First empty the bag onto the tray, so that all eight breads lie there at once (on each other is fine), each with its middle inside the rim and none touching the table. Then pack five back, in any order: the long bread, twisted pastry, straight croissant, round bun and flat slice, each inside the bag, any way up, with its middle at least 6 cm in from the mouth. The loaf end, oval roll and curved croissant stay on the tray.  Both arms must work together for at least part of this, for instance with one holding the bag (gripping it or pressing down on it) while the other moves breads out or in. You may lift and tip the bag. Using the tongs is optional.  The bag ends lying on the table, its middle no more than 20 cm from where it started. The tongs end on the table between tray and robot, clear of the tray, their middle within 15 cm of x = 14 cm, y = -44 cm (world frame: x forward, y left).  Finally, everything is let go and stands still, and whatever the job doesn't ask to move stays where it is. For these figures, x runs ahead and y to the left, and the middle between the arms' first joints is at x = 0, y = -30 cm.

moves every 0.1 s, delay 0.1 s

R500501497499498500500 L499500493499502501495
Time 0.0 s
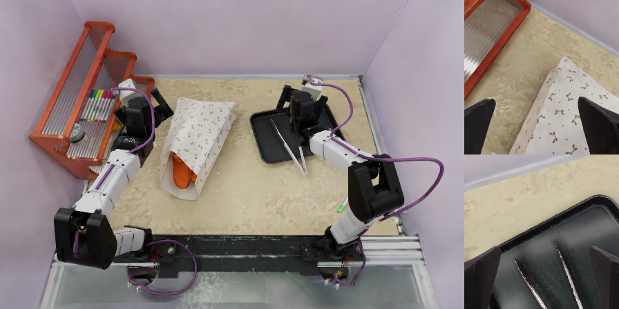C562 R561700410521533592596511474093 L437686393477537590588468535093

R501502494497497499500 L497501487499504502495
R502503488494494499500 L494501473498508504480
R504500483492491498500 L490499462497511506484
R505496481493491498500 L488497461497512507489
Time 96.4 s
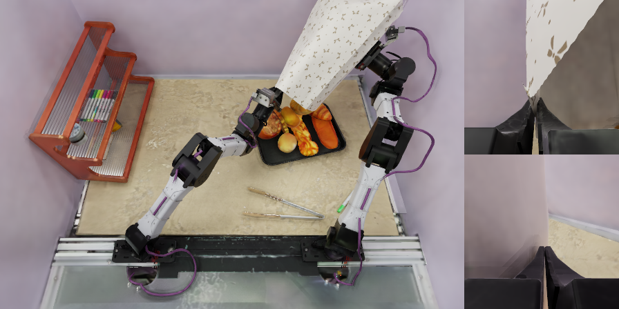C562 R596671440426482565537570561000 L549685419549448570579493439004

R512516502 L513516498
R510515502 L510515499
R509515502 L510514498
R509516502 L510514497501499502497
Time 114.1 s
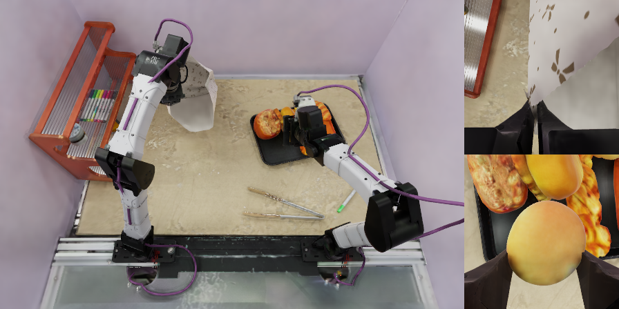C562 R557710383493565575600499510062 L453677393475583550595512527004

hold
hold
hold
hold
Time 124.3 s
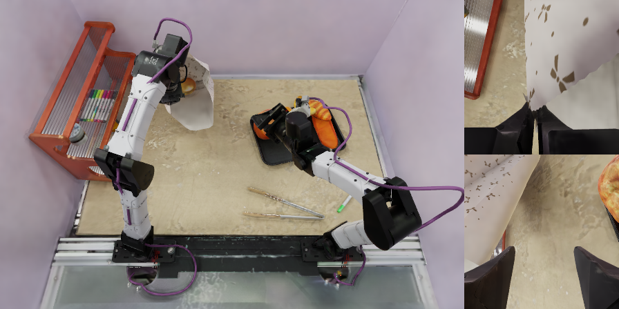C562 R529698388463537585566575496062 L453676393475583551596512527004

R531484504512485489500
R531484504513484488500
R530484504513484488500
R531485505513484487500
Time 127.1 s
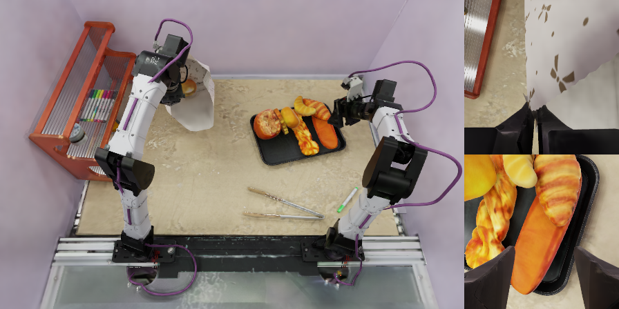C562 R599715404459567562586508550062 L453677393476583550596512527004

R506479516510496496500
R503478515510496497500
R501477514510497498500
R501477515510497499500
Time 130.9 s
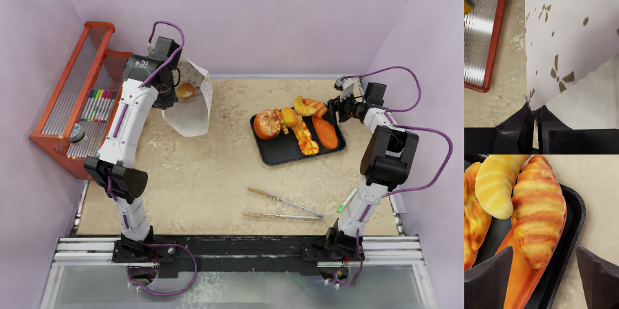C562 R597726418454557568582498557067 L449673386478584550597513522004

R491525499497500504460 L491498483497505500497
R492523497496500504460 L494500488497504500497
R492523496496500504460 L497503492497502500497
R493524495495500504471 L498506494497501500497
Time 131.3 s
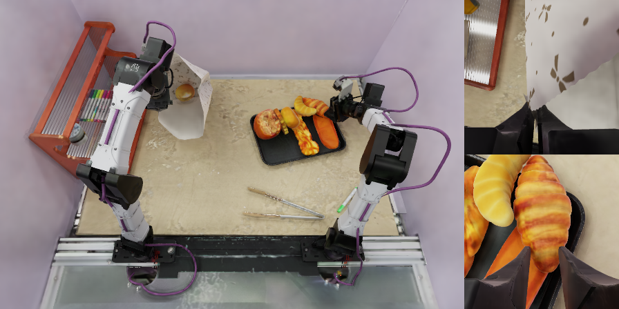C562 R597726419454556568582497557025 L447671383480584551598512518004

R493524494495500504476 L498506494497501500497
R493525494495500504490 L498506495
R493524493494500503500 L498504496
R494520493494500503500 L499500497
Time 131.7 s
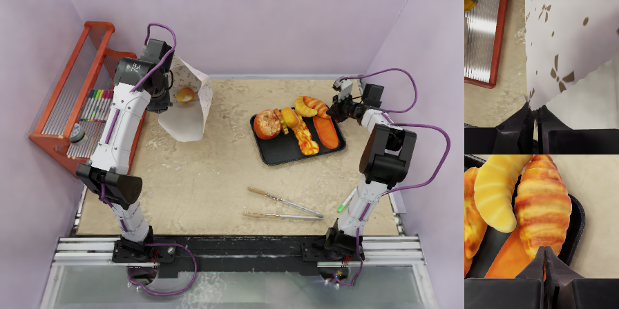C562 R597727420453555569582498558000 L447673382480585549598513517004

R495518492494501502500 L499498498
R497515491494501501500 L500498499
R500513490493501501500
R504506489493501500500
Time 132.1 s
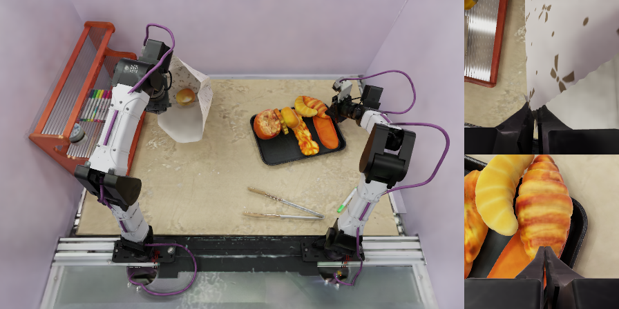C562 R596727420452553570581498558000 L447672381480585549598513517004

R509501487493501500500
R516494483493501500500
R523488477494501500500
R527480472494501500500
R532472468496501499500
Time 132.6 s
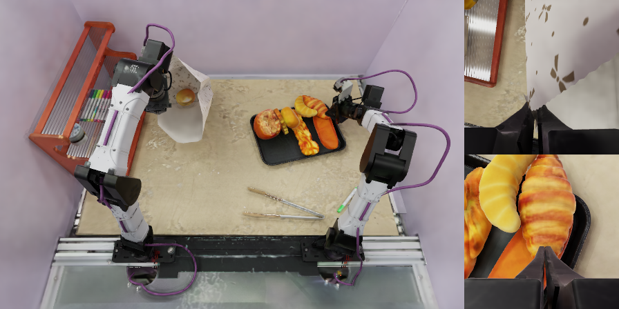C562 R598728417450555567581503559000 L447672381480585549598513517004

R527458474498501498500
R519444485503499497500
R513431497508498495500
R511424506512498494500
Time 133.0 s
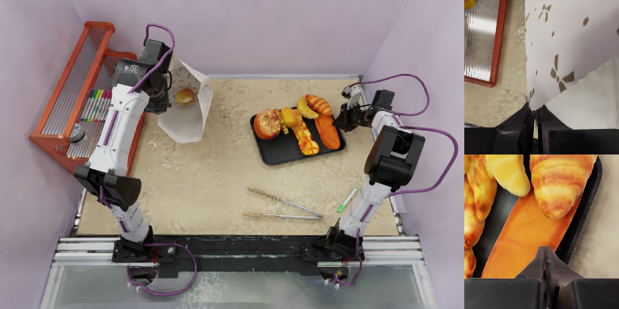C562 R602728408450562560582513555000 L447672381480585549598513517004

R511427508513498494500
R511434507513499495500
R511440506512499495500
R511443506512499495500
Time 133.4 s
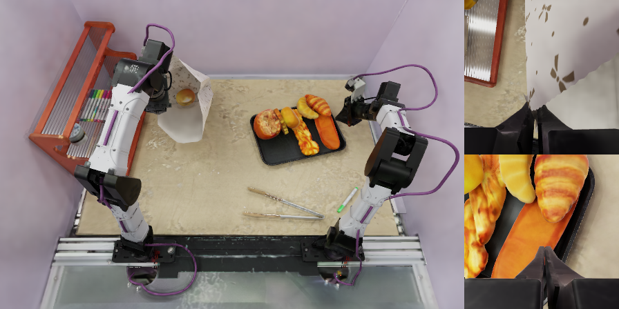C562 R602721408449562560582513556000 L447672381480585549598513517004

R511442507513499495500
R512441508514499495500
R511442507514499495500
R512442507514499494500
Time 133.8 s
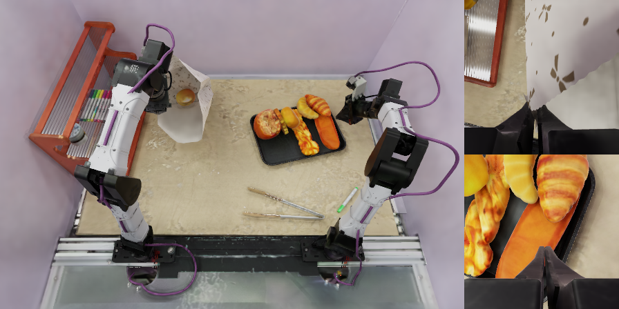C562 R602718408449563559582514556000 L447672381480585549598513517004

R512444507514499494500
R512446508515499494500
R512448507515499494500
R512449507515499494500
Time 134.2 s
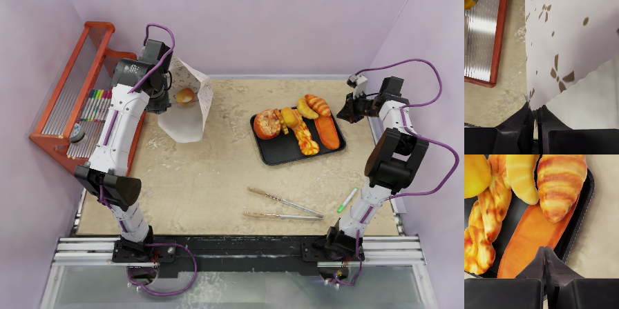C562 R602717408449563559582514556000 L447672382480585549598513517004

R511450507515499494500
R512450507515499494500
R511453507514499495500
R507463506511499496500
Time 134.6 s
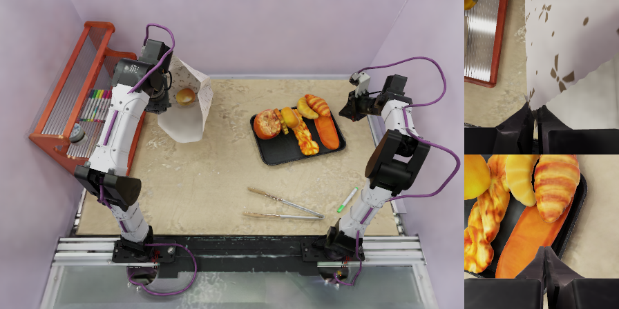C562 R605709409451560563582507557000 L447672382480585549598513517004

R502482503506499498500
R498500500
R498509500
R499510500
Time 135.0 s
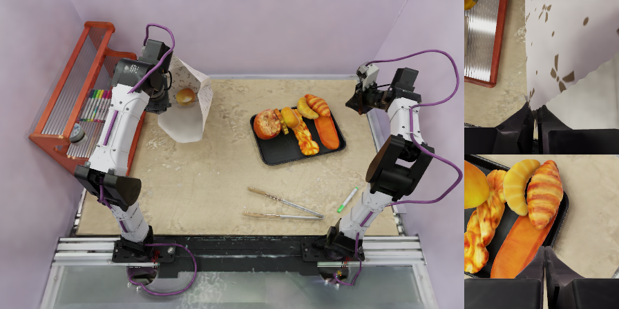C562 R605702410452556567582501558000 L447672382480585549598513517004

R499510500
R499510500
R499510500
R499509500
R499509500
R500507501
R501506501
R501504500
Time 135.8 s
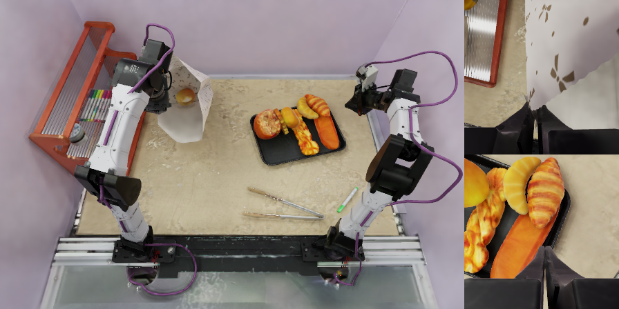C562 R605704410452557566582502558000 L447672382480585549598513517004

hold
hold
R500498500
R501498500
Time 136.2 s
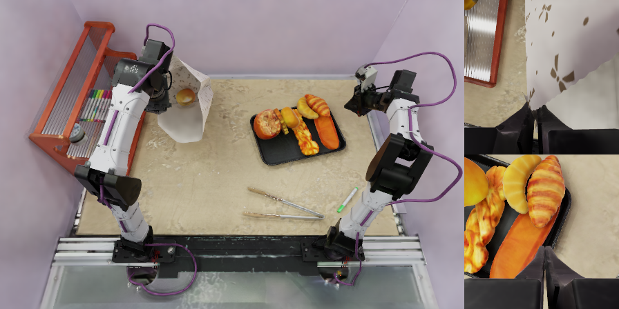C562 R605705410452557566582502558000 L447672382480585549598513517004

R500498500
R501498500
hold
R501498500
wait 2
R495500496501501500514
R490503493501501500508
R480507484503502499524
R470503480507503497515
R468495482510503496513
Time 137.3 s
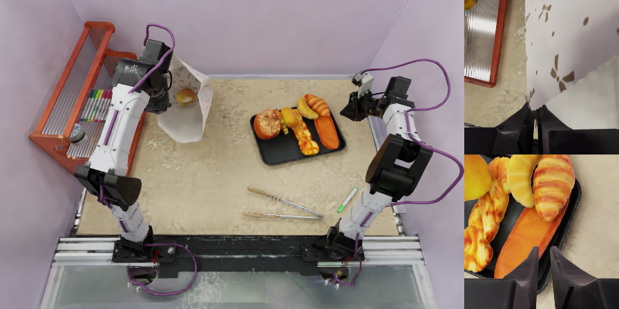C562 R601712404452559564583506556024 L447672382480585549598513517004

R468490488514504495510
R472492493516506494509
R471500491516508494507
R469502492517509494500
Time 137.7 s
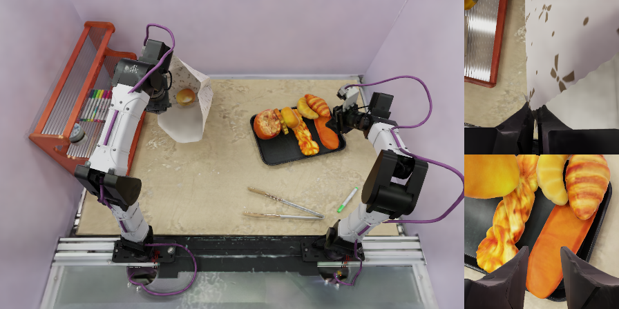C562 R589716396455556570584499555033 L447672382480585549598513517004

R469500496519510494500
R471497499521511494500
R472496500521512493500
R473494501521513493500
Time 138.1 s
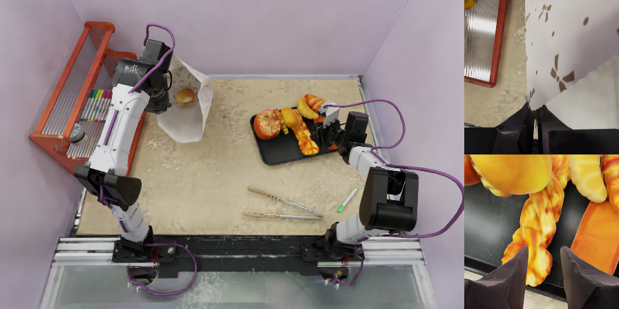C562 R576723389462552577586489550034 L447672382480585549598513517004

R475492502521514493500
R486486506519513495500
R491484507517513496500
R494482509516513497500
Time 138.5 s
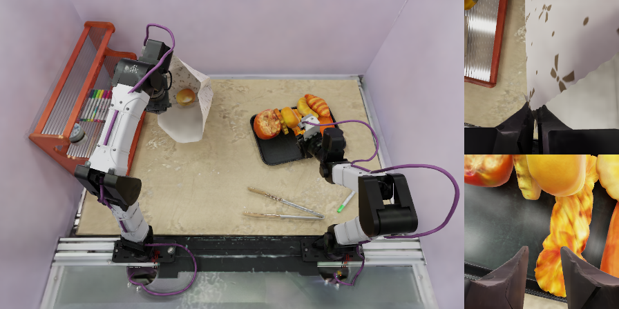C562 R566727387469546583587478544034 L447672382480585549598513517004

R492486506514512497500
R490491503511509497500
R495493503509509498500
R498496504508509498500
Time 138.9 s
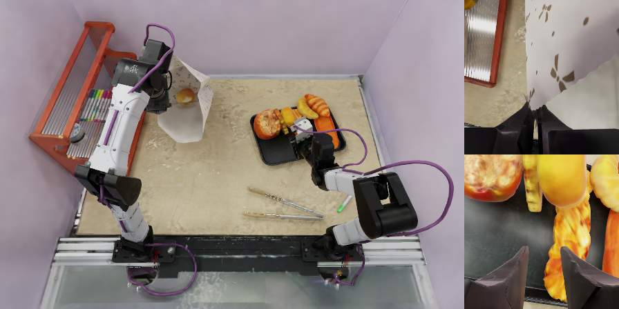C562 R562725387476539589588471537034 L447672382480585549598513517004

R498498502506508498500
R497498501506507498500
R497498501506506499500
R498498501506506499500
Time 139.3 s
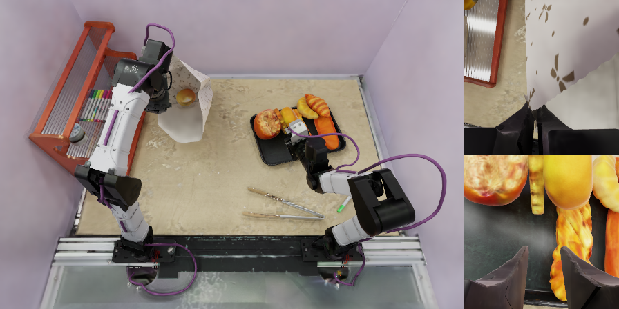C562 R560726386480537591589467533034 L447672382480585549598513517004

R500498502504505500500
R501496502504505500500
R502494503504504501500
R502495503503503501500
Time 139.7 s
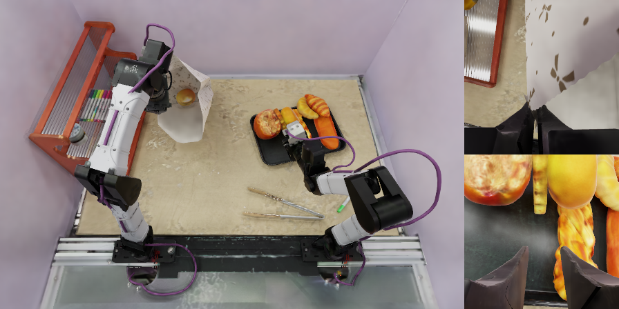C562 R560726386483535592589466530034 L447672382480585549598513517004

R501496502503503501500
R501497502502503501500
R501497501502502500500
hold
